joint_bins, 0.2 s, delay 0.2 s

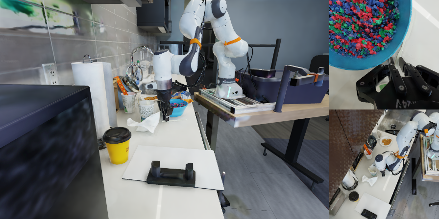R joints 19 36 9 -111 -8 141 18, 522 283 17, -9 -4 -99, -24 97 -1, 21. Camera 750 1113 380, -24 -91 -34, -97 25 1

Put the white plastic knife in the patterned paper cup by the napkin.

129 128 127 128 129 128 127 62
